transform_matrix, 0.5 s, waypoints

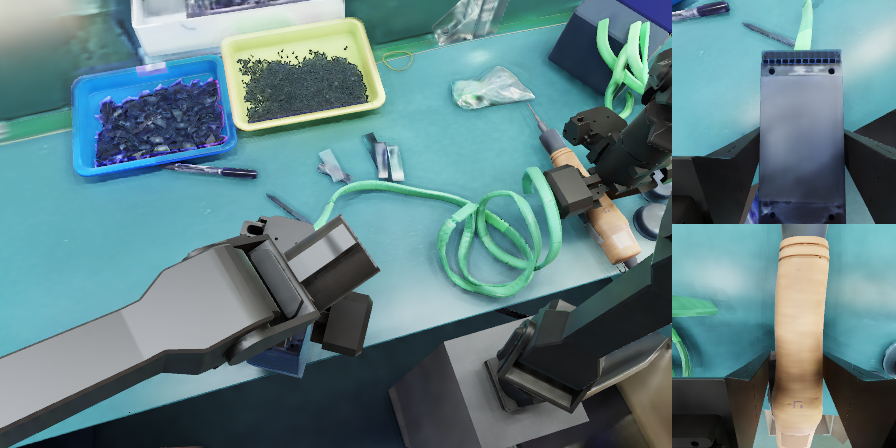R 194 -493 29, -3 4 -100, 7 -100 -4, 39. L 153 -57 103, 29 -13 -95, -50 -87 -3, 58. Camera -3 -66 683, 37 -11 -92, -28 -96 1
right matrix: 0.997 0.070 -0.029 0.194 0.071 -0.997 0.036 -0.493 -0.027 -0.038 -0.999 0.029; gripper: 0.039
left matrix: 0.820 -0.495 0.288 0.153 -0.478 -0.868 -0.133 -0.057 0.316 -0.029 -0.948 0.103; gripper: 0.058

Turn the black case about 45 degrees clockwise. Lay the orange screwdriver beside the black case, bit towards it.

right matrix: 0.996 0.082 -0.031 0.194 0.083 -0.996 0.032 -0.492 -0.028 -0.034 -0.999 0.059; gripper: 0.000
left matrix: 0.767 -0.583 0.268 0.152 -0.560 -0.812 -0.163 -0.056 0.312 -0.025 -0.950 0.103; gripper: 0.018
